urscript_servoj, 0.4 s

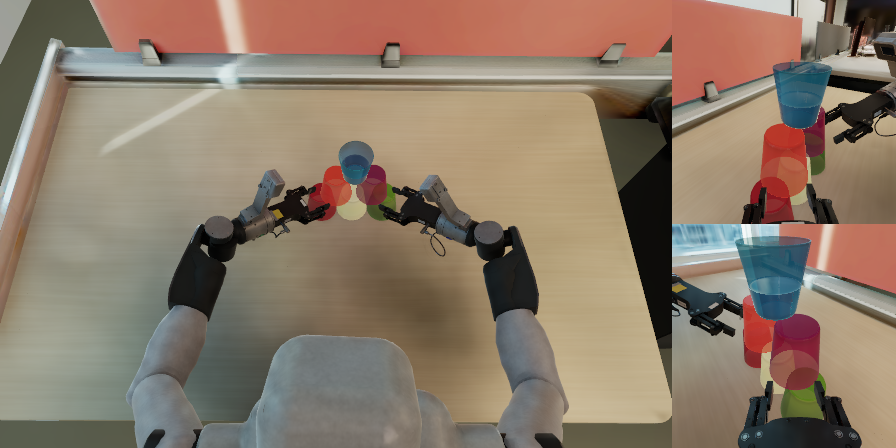R joints 25 26 -21 -65 17 6 47, 582 -108 107, 55 76 -35, 81 -59 0, 50. L joints -27 25 30 -67 -22 8 -41, 581 68 110, 55 -77 -34, -81 -59 1, 50. Camera -11 19 1209, 43 0 -90, 1 -100 0
servoj([0.4432, 0.4519, -0.3746, -1.1272, 0.3012, 0.1114, 0.8166]) # right
rq_move(75) # right
servoj([-0.4706, 0.4309, 0.5219, -1.1776, -0.3778, 0.1414, -0.7075]) # left
rq_move(73) # left

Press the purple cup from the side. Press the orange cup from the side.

servoj([0.4604, 0.4446, -0.3801, -1.1003, 0.3027, 0.0928, 0.8340]) # right
rq_move(77) # right
servoj([-0.4797, 0.4240, 0.5279, -1.1691, -0.3765, 0.1423, -0.7103]) # left
rq_move(77) # left
